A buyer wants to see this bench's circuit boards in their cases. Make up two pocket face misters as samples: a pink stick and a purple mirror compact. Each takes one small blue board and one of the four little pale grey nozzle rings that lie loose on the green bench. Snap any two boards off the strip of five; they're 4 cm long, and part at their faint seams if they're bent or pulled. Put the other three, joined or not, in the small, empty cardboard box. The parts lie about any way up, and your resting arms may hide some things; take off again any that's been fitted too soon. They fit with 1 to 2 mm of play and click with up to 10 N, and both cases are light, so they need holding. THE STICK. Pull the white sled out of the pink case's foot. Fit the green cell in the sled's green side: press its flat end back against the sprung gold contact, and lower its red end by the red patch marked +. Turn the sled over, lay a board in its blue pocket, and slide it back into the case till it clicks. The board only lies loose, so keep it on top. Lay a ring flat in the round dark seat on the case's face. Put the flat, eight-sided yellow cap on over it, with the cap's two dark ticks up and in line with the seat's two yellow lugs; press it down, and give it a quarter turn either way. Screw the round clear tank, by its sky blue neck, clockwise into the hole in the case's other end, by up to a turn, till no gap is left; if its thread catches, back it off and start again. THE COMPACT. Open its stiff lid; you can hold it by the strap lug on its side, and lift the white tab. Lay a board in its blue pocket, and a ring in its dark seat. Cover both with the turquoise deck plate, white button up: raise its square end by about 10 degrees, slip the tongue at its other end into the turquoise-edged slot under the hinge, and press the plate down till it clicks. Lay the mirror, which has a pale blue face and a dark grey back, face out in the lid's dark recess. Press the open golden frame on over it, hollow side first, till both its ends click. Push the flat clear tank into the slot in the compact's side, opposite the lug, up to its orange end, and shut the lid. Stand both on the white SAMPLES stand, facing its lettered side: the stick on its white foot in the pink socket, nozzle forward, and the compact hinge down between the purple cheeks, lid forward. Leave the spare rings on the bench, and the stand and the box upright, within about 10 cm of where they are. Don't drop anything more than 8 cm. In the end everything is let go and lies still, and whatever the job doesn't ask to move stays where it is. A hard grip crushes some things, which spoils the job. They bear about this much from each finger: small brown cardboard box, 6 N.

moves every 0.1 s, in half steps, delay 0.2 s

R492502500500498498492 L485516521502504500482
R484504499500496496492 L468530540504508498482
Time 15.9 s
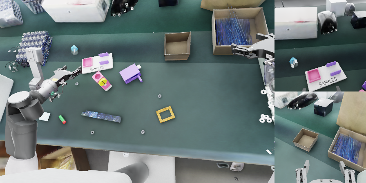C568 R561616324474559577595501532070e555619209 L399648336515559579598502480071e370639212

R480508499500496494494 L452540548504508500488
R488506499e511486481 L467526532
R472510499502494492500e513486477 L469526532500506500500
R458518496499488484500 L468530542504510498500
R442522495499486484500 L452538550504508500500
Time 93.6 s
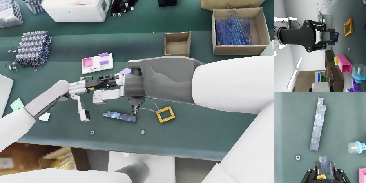C568 R467662290477597501506501600025e547560265 L453654319599500513500600502040e350619252

R496444588487492523490
R492448592485492519490e469512530
R490462575490492508490e464516534
R490482549494496502490
R487488529496494500490
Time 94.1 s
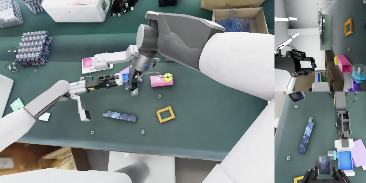C568 R464647310457590488494511599025e545557265 L453654319599500513500600502040e350619252

R491490524496496500490
R493492520
R495496514498498500490
R494496510
R494496510498498498490
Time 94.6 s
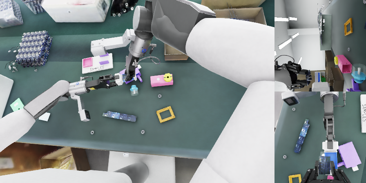C568 R462644317457589483491514599025e539558270 L453654319599500513500600502040e350619252

R496496510
R494498510500498498490
R496498510500496498490
R496498504
hold
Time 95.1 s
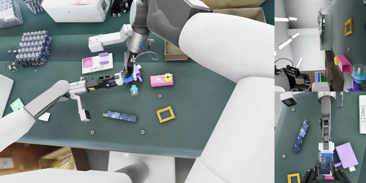C568 R461643320459589482489515598025e536558272 L453654319599500513500600502040e350619252

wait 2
R502506498
R502510498
R502514498
R502516500
R502518500
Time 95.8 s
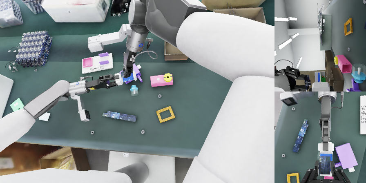C568 R461644320459589481488515598025e534558273 L453654319599500513500600502040e350619252

R500516500
R500512498
R500510500
R500512500e492496504
R502512500e490494504
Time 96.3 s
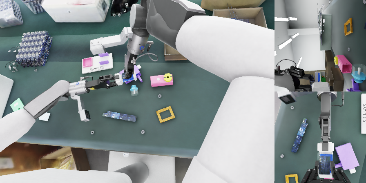C568 R461647320459589481488516598025e534559273 L453654319599500513500600502040e350619252

R502508502
R500504504
hold
hold
hold
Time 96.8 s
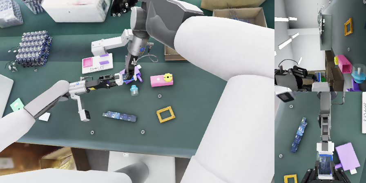C568 R461649320460589481488515598025e533559274 L453654319599500513500600502040e350619252

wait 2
R498502502
R496502504
R494500506
R492500506
R492500506
R494498506
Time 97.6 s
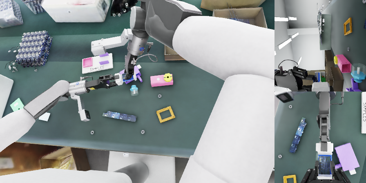C568 R461650321460589481488516598025e532559274 L453654319599500513500600502040e350619252

R496498504
R498498504502498504490
R498500502504498506490
R500500502504500506490e510492494
R500500500506500506490e512492493
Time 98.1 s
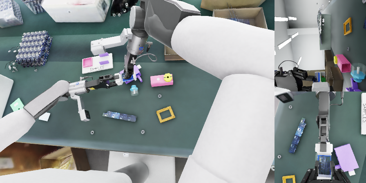C568 R460650321459589481487515598025e532559274 L453654319599500513500600502040e350619252

R502498500506500506490 L502496500
R502498500504500504490 L502496500
L502496500
hold
hold
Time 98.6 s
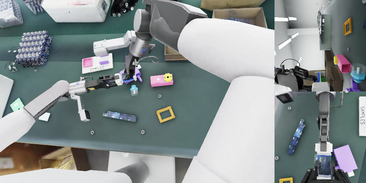C568 R460650321455588484487512598025e534559273 L453654319599500513500600502040e350619252

hold
R500498502502498500514
R500500502502498500514
R498498500500500500511
R500498500 L496508502
L496508502
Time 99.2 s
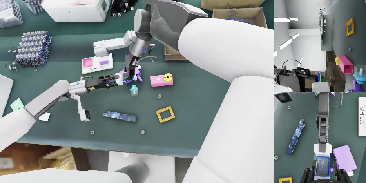C568 R461650321455588484486511598037e534559273 L454653318599499513501600502040e350619252

L496508502
L498506502
L498502500
hold
hold
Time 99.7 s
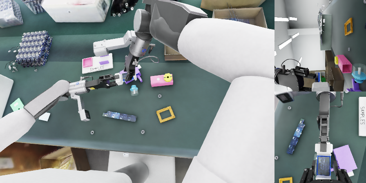C568 R461650321455588484486511598038e535559273 L453654319599500513500600502040e350619252

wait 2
R502494500
R504490502
R516480505502500502500
R526476509
R547486512504500504500
R561498515506500506500
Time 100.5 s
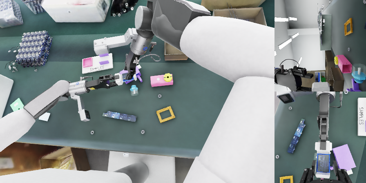C568 R462647321454587484486511598038e536558272 L453654319599500513500600502040e350619252

R571520515506504504500
R569536513506506502500
R558540505504506500500
R556542503502506498500
R556546501504506496500
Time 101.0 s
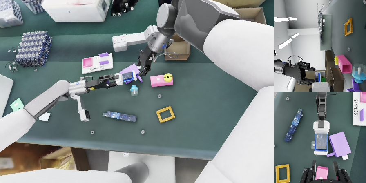C568 R478650325451587490487504599038e544560267 L453654319599500513500600502040e350619252

R558550501504506496500
R556550497502506496500e523530485
R556550497500508494500e521532485
R548546498500508496500
R532532498
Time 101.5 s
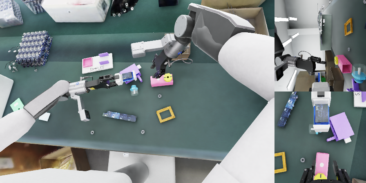C568 R490660326454588495491501600038e548564264 L453654319599500513500600502040e350619252

R528526497500504498500
R528526497500504496500
R528526497
R522522497502502498500
R520518497
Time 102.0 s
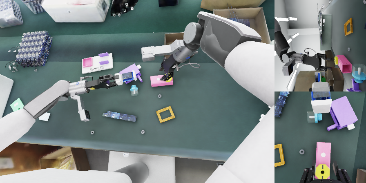C568 R497667326455589497495501600038e550568262 L453654319599500513500600502040e350619252

R516516495500502498500
R512514497
R514512497
R514512497
R514512497500502498500
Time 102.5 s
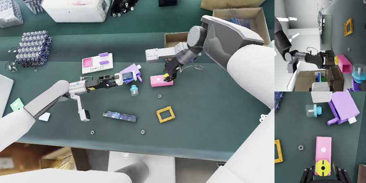C568 R501670326456590498496500600038e551569262 L453654319599500513500600502040e350619252

R512512497
R508508498e506512496
R504506498e506510496
R502504498
R504504498
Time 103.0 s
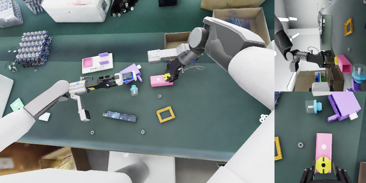C568 R502671326457590499496500600038e552570261 L453654319599500513500600502040e350619252

R504504498
hold
hold
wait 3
R498504500500500500523
R496508500500500498523
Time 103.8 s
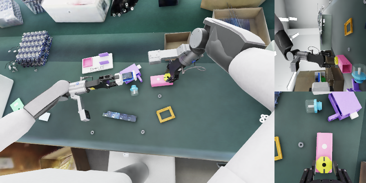C568 R503672326457590498497500600038e552571261 L453654319599500513500600502040e350619252

R494510498500500498515
R492510498
R492512496
R492512498
R494512498
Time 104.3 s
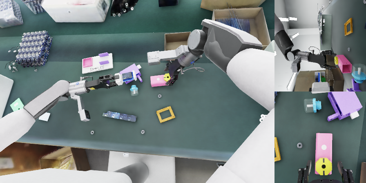C568 R502674326458591499497500600061e551572262 L453654319599500513500600502040e350619252

R494512498
R494512498
R492512500
R492512498
R492512498
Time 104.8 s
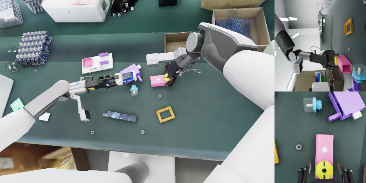C568 R501677326458591499497500600061e550573263 L453654319599500513500600502040e350619252

R494508498
R492508500
R492510500
R492512498
R492510498
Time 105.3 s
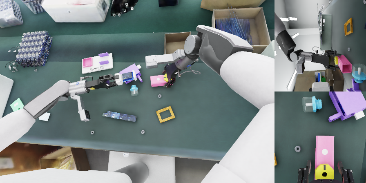C568 R500679326458591499497500600061e549574263 L453654319599500513500600502040e350619252

R492508500
R492508500
R492508500
R494506498
R496502500
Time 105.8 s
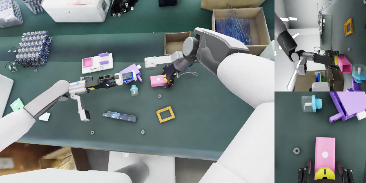C568 R499682325458591499497500600061e548575264 L453654319599500513500600502040e350619252

hold
R496498500
R496498500
R496498500
R496498500
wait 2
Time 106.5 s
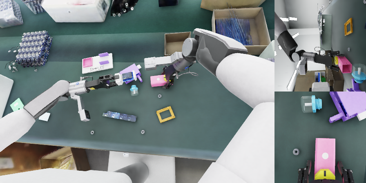C568 R498682325458591499497500600061e548576264 L453654319599500513500600502040e350619252

R498500500500500500467
R500500500500500500467
R500500500500500500478
R500500500500500500488
R500500500500500500488
